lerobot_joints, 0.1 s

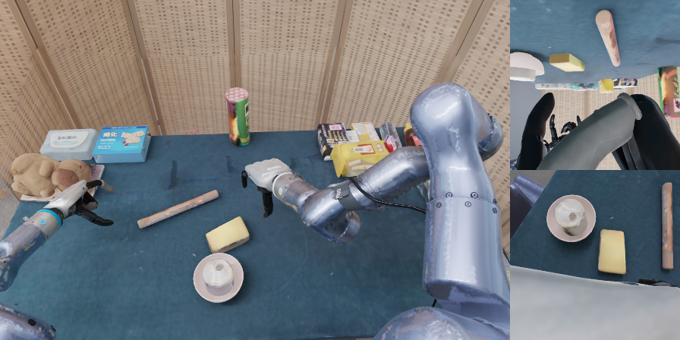R joints 85 -68 13 -119 5 59 -38, 403 -25 194, -23 39 -89, 86 52 1, 91, tips -34 80 129, -50 157 131, -43 84 83, -61 79 76, -73 80 61. L joints -23 -67 -18 -82 75 39 -31, 428 347 132, 20 -83 -52, 97 23 0, 90, tips 20 78 134, 31 157 141, 29 76 82, 46 81 73, 59 83 56. Camera -68 -23 851, 65 0 -76, -1 -100 0
{"right_j1.pos": 84.5, "right_j2.pos": -67.6, "right_j3.pos": 12.8, "right_j4.pos": -119.2, "right_j5.pos": 4.8, "right_j6.pos": 59.4, "right_j7.pos": -38.2, "right_grip.pos": 94, "right_thumb_x.pos": -33.6, "right_thumb_y.pos": 80.3, "right_thumb_z.pos": 128.8, "right_index_x.pos": -49.8, "right_index_y.pos": 157.5, "right_index_z.pos": 131.1, "right_middle_x.pos": -43.1, "right_middle_y.pos": 84.2, "right_middle_z.pos": 82.6, "right_ring_x.pos": -60.6, "right_ring_y.pos": 79.1, "right_ring_z.pos": 76.3, "right_little_x.pos": -72.6, "right_little_y.pos": 80.3, "right_little_z.pos": 60.9, "left_j1.pos": -23.3, "left_j2.pos": -67.0, "left_j3.pos": -17.5, "left_j4.pos": -82.1, "left_j5.pos": 74.9, "left_j6.pos": 39.3, "left_j7.pos": -31.1, "left_grip.pos": 91, "left_thumb_x.pos": 20.4, "left_thumb_y.pos": 78.3, "left_thumb_z.pos": 134.4, "left_index_x.pos": 30.7, "left_index_y.pos": 157.4, "left_index_z.pos": 140.5, "left_middle_x.pos": 28.6, "left_middle_y.pos": 75.8, "left_middle_z.pos": 81.8, "left_ring_x.pos": 46.1, "left_ring_y.pos": 81.5, "left_ring_z.pos": 73.0, "left_little_x.pos": 59.2, "left_little_y.pos": 82.7, "left_little_z.pos": 56.1}

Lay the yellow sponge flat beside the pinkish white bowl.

{"done": true}
